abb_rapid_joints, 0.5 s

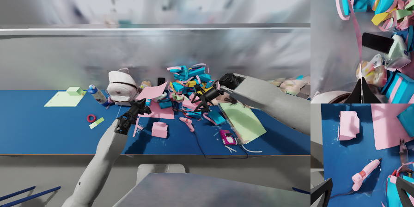R joints -56 -68 65 110 -41 -47 66, 472 -189 190, -18 61 -77, 93 -16 -34, 89. L joints -12 27 -10 -127 -41 6 23, 524 132 194, 87 -48 -10, -28 -32 -91, 1. Torso joints -380. Base. Head 0 54. Camera 159 58 648, 59 0 -81, 0 -100 0
T_ROB_R: MoveAbsJ [-55.9,-67.7,64.8,109.9,-41.1,-46.5,65.8], vmax, fine, tool0;
T_ROB_R: g_MoveTo 89.3;
T_ROB_L: MoveAbsJ [-11.5,27.5,-10.0,-126.9,-41.0,6.2,22.5], vmax, fine, tool0;
T_ROB_L: g_MoveTo 0.9;
Set_torso [-380.0];
Set_base [0.0,0.0,0.0];
Set_head [0.0,54.2];

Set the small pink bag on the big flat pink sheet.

T_ROB_R: MoveAbsJ [-57.5,-66.0,69.0,112.0,-45.6,-48.4,57.9], vmax, fine, tool0;
T_ROB_L: MoveAbsJ [-14.1,33.3,2.3,-124.1,-12.0,-6.9,33.8], vmax, fine, tool0;
T_ROB_L: g_MoveTo 0.0;
Set_base [-0.1,0.3,0.0];
